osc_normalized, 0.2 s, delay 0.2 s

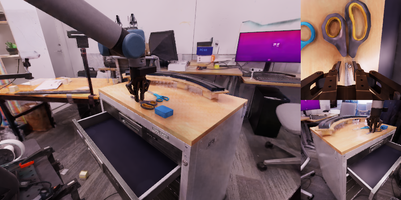R 571 81 20, -1 0 -100, -100 -2 1, 22. Camera 188 -482 294, 58 72 -39, 77 -64 -3

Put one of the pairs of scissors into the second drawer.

[0.002, 0.000, 0.001, 0.000, 0.000, 0.000, 1.00]
